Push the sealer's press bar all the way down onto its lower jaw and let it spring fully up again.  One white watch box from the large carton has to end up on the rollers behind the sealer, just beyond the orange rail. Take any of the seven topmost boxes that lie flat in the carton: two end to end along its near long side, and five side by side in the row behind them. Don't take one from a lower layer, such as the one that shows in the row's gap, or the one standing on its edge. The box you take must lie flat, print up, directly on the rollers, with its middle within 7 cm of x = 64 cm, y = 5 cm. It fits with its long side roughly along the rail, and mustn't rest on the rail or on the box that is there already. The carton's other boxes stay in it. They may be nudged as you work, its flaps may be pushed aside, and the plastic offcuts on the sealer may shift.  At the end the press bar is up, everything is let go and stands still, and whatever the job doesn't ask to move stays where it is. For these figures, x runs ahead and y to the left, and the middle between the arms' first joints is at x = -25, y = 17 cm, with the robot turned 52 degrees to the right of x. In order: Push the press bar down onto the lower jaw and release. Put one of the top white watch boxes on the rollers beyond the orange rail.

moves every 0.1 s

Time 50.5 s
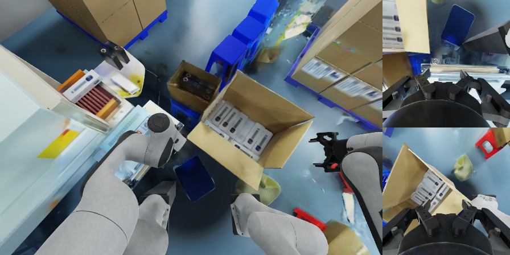C575 R632639265499600502500502400085e587566153 L479683285500600500440500420085e454554191

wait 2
L503500502e500500503
L511499507499500499500e501500510
L523499514e503500521
L534499520497499500500e507501532
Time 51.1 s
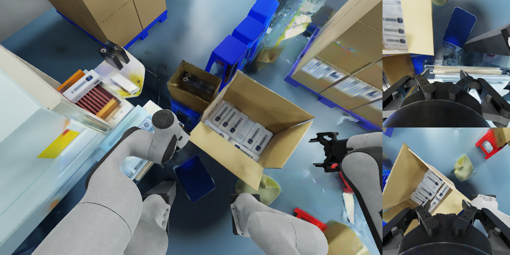C575 R632639265499600502500502400085e587566153 L483683288501600500440500420085e454554194

L542500524497499502500e513503539
L548501528497499503500e520506542
L554504529498499504500e528509543
L559507527499499506500e537513541
